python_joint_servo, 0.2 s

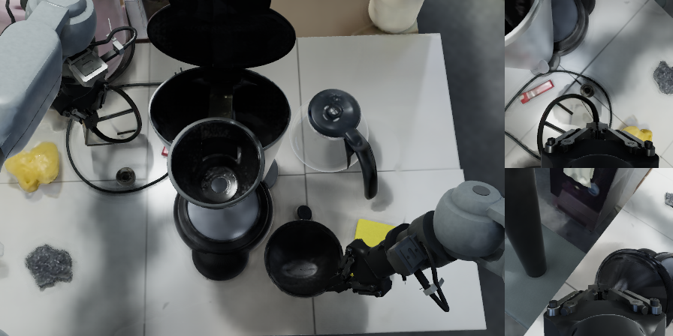R joints 57 23 -110 117 30 8 -52, 315 -125 136, -14 54 -83, 81 54 21, 2. L joints 132 70 -67 -51 -34 -34 74, 598 268 167, -16 3 -99, -65 75 13, 3. Camera 121 4 1244, 35 -1 -94, -3 -100 0
right.servo_j([0.998, 0.403, -1.913, 2.036, 0.531, 0.133, -0.910])
right.gripper.move(0.002)
left.servo_j([2.304, 1.220, -1.175, -0.894, -0.599, -0.600, 1.296])
left.gripper.move(0.003)

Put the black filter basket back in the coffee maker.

right.servo_j([1.028, 0.389, -1.902, 2.047, 0.546, 0.125, -0.932])
right.gripper.move(0.000)
left.servo_j([2.305, 1.221, -1.175, -0.893, -0.600, -0.600, 1.296])
left.gripper.move(0.000)
